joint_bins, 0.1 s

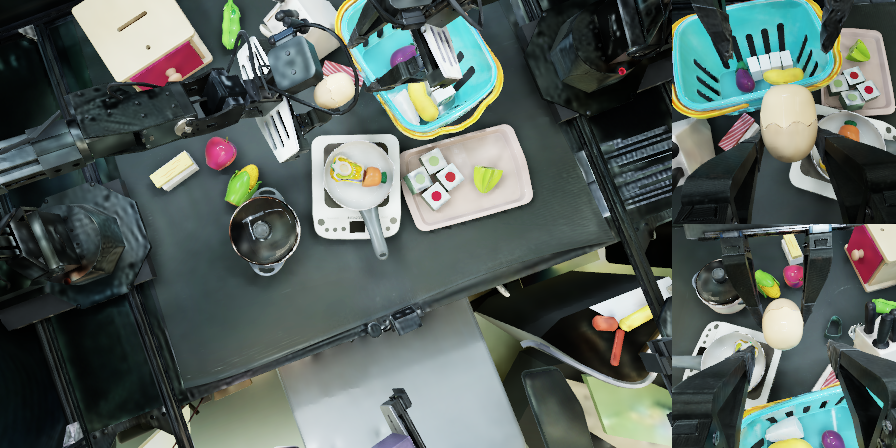R joints -10 -19 29 13 30 -16, 42 -51 266, 0 77 -63, 100 -2 -1, 55. L joints 6 -7 28 -11 18 14, 37 4 217, 0 -78 -63, -100 0 0, 38. Camera -175 61 859, 7 -1 -100, -36 -93 -1

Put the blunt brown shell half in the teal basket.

128 130 128 129 126 127 212 129 128 128 127 128 130 0
